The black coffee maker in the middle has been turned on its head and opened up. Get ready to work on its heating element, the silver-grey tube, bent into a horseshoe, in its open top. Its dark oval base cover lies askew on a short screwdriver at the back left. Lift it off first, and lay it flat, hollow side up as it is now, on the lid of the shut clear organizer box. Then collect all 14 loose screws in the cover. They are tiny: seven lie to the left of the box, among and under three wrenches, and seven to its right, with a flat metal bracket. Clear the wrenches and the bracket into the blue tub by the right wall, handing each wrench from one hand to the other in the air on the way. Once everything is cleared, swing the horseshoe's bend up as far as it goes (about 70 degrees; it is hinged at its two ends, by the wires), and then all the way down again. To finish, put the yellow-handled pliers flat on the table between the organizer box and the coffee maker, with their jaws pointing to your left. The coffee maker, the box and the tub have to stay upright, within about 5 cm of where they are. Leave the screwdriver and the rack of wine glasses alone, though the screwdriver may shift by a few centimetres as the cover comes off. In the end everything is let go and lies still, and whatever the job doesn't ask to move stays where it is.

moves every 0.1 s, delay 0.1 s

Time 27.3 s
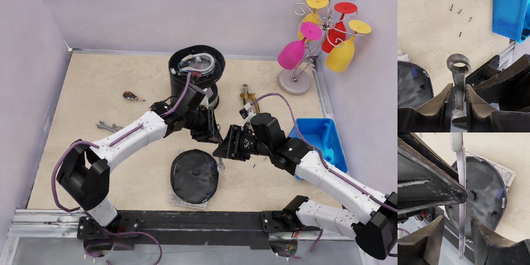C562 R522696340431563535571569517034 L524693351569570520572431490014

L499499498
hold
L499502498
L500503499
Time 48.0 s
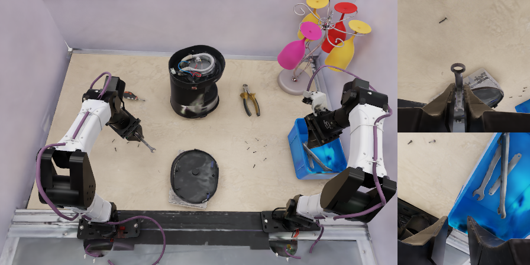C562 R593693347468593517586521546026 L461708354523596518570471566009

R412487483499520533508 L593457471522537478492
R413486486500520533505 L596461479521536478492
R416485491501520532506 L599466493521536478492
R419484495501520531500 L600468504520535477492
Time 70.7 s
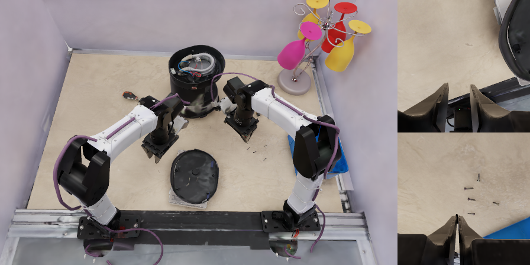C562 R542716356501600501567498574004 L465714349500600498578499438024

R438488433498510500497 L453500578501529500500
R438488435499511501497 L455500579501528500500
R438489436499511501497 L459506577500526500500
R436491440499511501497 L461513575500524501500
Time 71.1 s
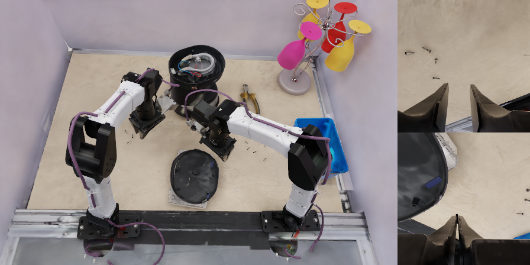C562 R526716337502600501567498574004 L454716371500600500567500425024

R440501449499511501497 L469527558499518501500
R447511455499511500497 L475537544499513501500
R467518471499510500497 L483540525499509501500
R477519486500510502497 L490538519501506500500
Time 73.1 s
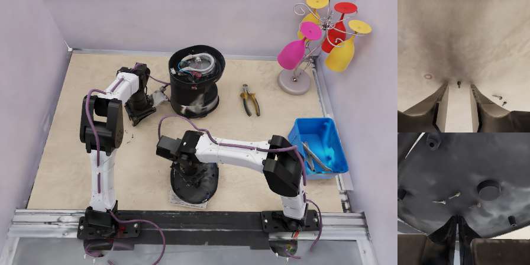C562 R507724321501600500573500568004 L444735388500600499554499416024

hold
hold
hold
R500499501501500500517 L501501500500500500475
R500498501500500500517 L501502500500500500475
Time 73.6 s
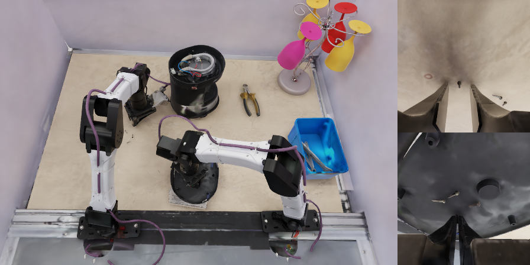C562 R507724321501600500573499568005 L444735388500600499554499416016

R500498500500500500515 L501502500500500500484
R500497500 L501502500
R502489502 L501500502
R504481504 L501498504
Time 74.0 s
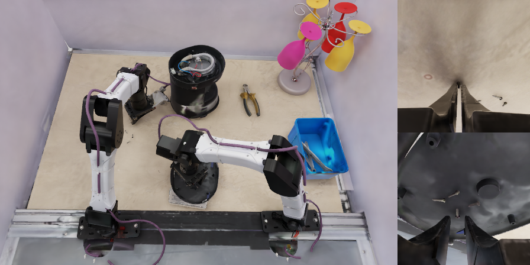C562 R507723321501600500573499568020 L444735388500600499554499416003

R515478515500499500500 L501489504
R527478524500498500500 L501479504
R543483537500495500505 L503461501
R553485546501493501505 L504444496
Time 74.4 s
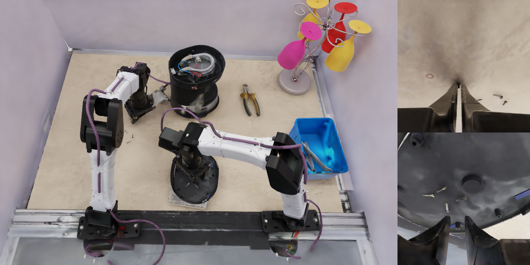C562 R511719328501600499575500566021 L444733389500600499554499416003

R563491551501489501505 L511436475501498500498
R567497553501487500500 L517430456501497500498
R567501555500485500500 L526439435502495499498
R565502556501484500500 L533453422502495499498
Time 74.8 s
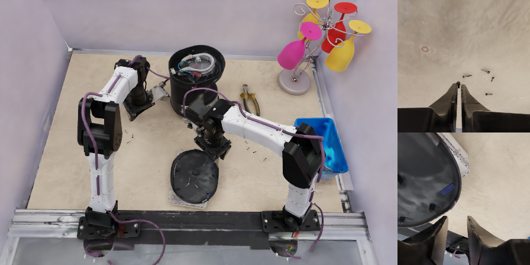C562 R530717346501600498573500568025 L447719381499600498554499416003

R562507556501483501500 L537473417501493499498
R560513554502483501500 L539486421501492499498
R548528544501484501500 L545491429503490499498
R537542536501486500500 L550492435504489498498
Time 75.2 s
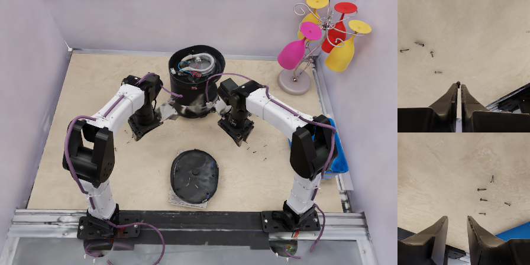C562 R550717364500600500568500573025 L457714353497600494555497417003

R521552521500488499500 L558491442505488498498
R509554511500490499500 L562491445505488497498
R502543506501493500500 L569492454504487497498
R499533506503495501500 L573494461503486497498
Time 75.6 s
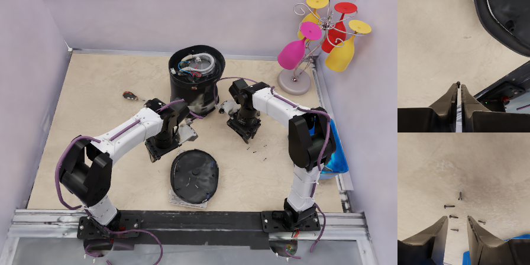C562 R556731368501600497563501578025 L476714335497600497556499417003

R498521504503497501500 L573494492503485497498
R499515501502497500500 L574494521502485497498
R500511499 L559505538502487497498
R501510497 L542516539501490498498
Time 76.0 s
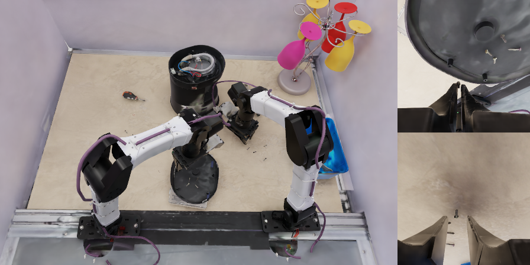C562 R555734370500600500562500578025 L499715337499600499563500422003

R502510496 L520521522500493499498
R502510495 L512520514501495498498
R502509495 L508509508502496497498
R501505497 L507502505503497496498
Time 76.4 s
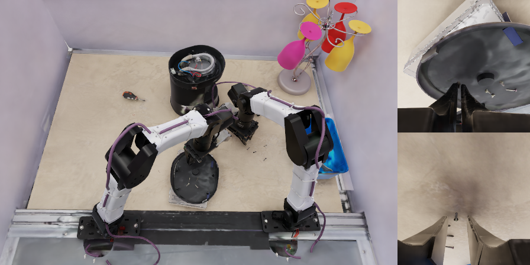C562 R555736370500600499561500579025 L502722342497600498565500424003

R500502500 L504499503502497498498
R500502500 L503499502501497498498
L503497501501497499498
L503497501501497498498
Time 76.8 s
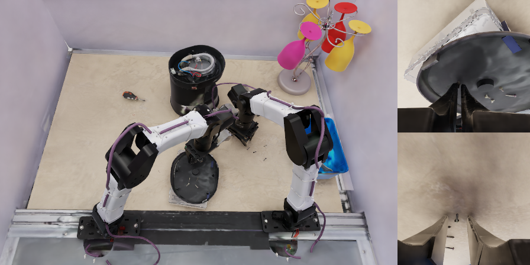C562 R555736370500600499561500579025 L503723342498600499566500425003

R500502500 L502497501
R500502500 L502497501
R500502500 L501497501
R500502500 L500497500
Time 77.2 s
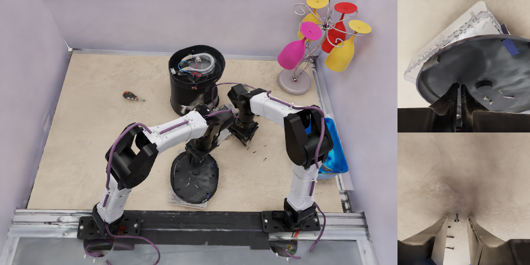C562 R555736370500600499561500579025 L504723343499600499567500426003

R500502500 L500497500
R500502500 L500497500
L500497500
R500503500500500500475 L500497500500500500518
R500503500500500500475 L500496500500500500518
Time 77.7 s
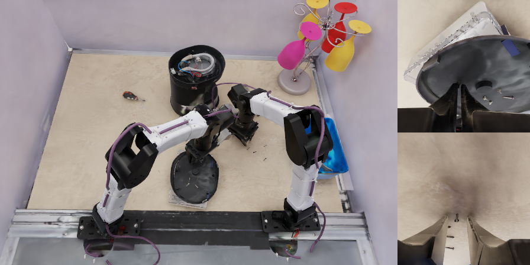C562 R556736370501600500561499579017 L504723343499600499568500426003

R500503499499500500484 L500495500500500500516
R499503496 L500494500
R498501498 L498486501
R497500500 L496478503
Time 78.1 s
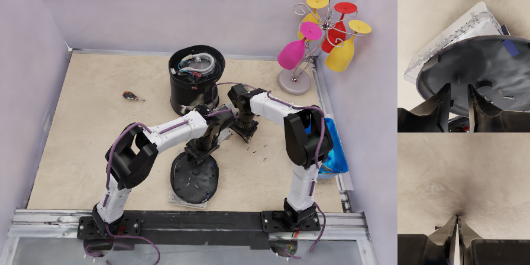C562 R556736371502600501561498579004 L503723343498600499568500426019

R497491500 L482474509500501499500
R497481500 L470472514501503498500
R495463499 L452478520501506499505
R493446498 L438487521500509500505
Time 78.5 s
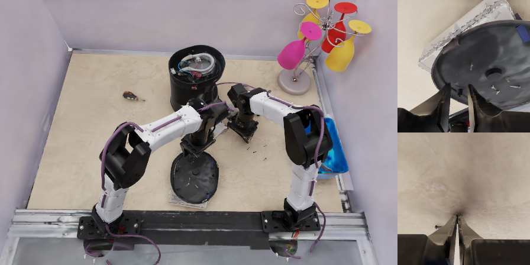C562 R556734370502600499561499579004 L497716347501600501570500428020

R479435486 L427497522498512502505
R467429472 L422504524498514502500
R452440454 L421505527498516501500
R443454444501502502497 L422505529499517501500
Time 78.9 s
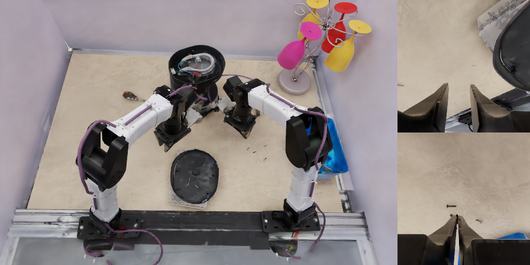C562 R548721367503600500557499582004 L472715354499600499568500427025

R438470443500505502497 L426509531500518500500
R435479447500507502497 L430516530501519499500
R431483457501509502497 L443530524500517500500
R427487465501510502497 L457540520500515500500
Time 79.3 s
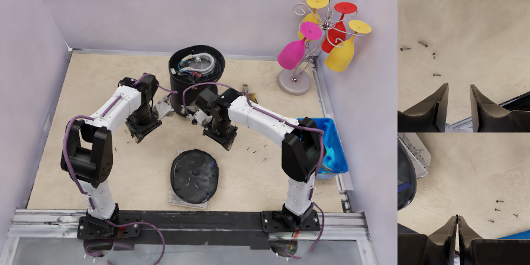C562 R528715350502600501554499584004 L448718362499600499563499423025

R437504473499510501497 L478546515500513500500
R450516478499509500497 L490550512500511500500
R473520486499509500497 L498544508499509500500
R483518495500508502497 L500535507500507500500
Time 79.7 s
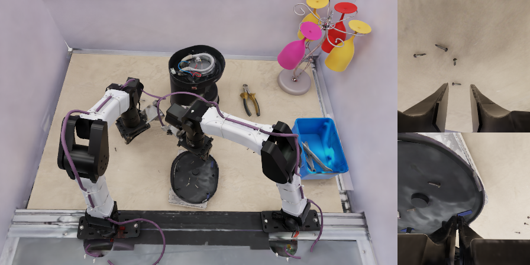C562 R512721341505600498556499583004 L442729364500600499557499418025

R488507501502507504497 L501523507500505500500
R492502501501505503497 L500516505499504500500
R496499499500504502497 L500513503498503500500
R497498500500504501497 L500512500497503500500
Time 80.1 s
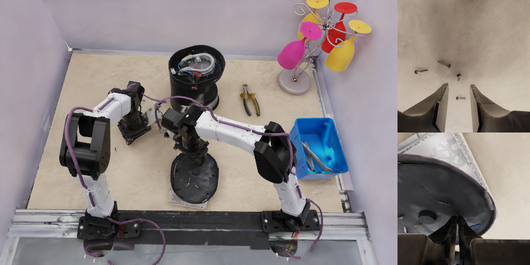C562 R509724342502600500558499582004 L442732366500600501556501417025

R498498499500504501497 L500511499497503500500
R498498499500504501497 L500511499497503501500
R498498499500503501497 L500510498497503501500
R499498499 L500506499498502500500
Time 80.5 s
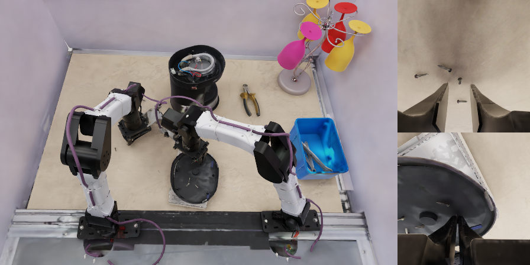C562 R509724342502600500560499580004 L442735366500600499555499416025

R499498499 L500502499
R499498500
R500498500
R500498500
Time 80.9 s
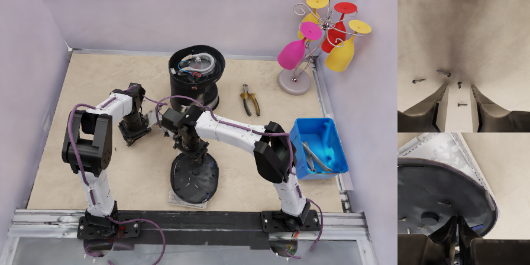C562 R509724342502600500561499579004 L442735366500600499554499416025

R500498500
R500498500
R500498500
R500498501
hold
R500498500500500500517 L500500500500500500475
R500497500500500500517 L500501500500500500475
R500496500500500500515 L500501500500500500484
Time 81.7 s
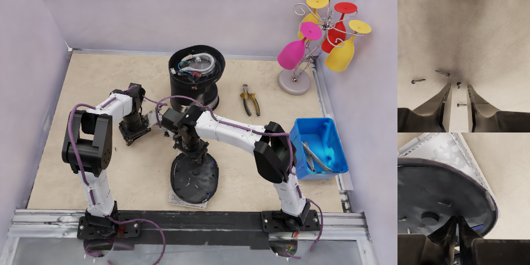C562 R509724342502600500561499579018 L442735366500600499554499416003

R500495501 L500502500
R502487502 L501500503
R504478503 L501498504
R519474508500493501500 L501488504
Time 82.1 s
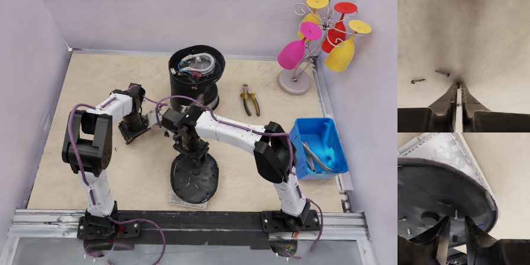C562 R509723341502600499561499579019 L442735366500600499554499416003

R533471514501487501500 L501478505
R554475521501476502505 L505458504501499500497
R570482523501466500505 L510441501
R581492526500457499505 L529434489501496500497
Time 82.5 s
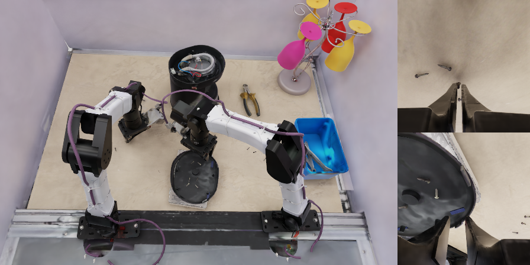C562 R522717346501600500550500586024 L442730367500600498554498416003

R581498530500450500500 L546433476501494500497
R580501534501446501500 L566451462500492500497
R579501535501444502500 L574469453498490500497
R575506535501444503500 L576483451498487500497
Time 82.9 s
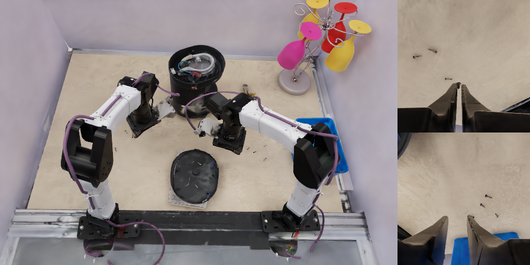C562 R549717354503600498513502599025 L459715360500600500554500416003

R571511534501443503500 L576490453499485500497
R557526528501454502500 L576493456500484500497
R544537524501464502500 L577495458501483499497
R523543517501475502500 L569504466501484499497
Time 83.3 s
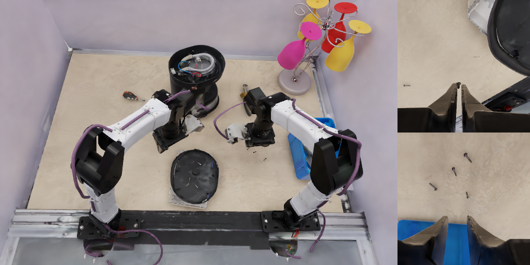C562 R572722362502600498476502597025 L482714345499600499558500419003

R509543514502483502500 L561516471501485500497
R499537511502488502500 L539525483500488500497
R497532508501493501500 L526527494502490499497
R498521506500495501500 L515518502503492498497
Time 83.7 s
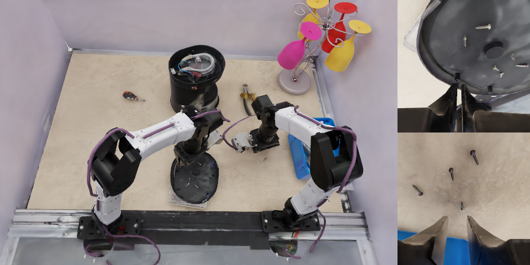C562 R574733364501600500464500593025 L496719337498600497564499423003

R499513504500497501500 L508512502502494499497
R500509501 L506506502501496500497
R501508498497498500500 L504505502
R501508496497498500500 L503504501
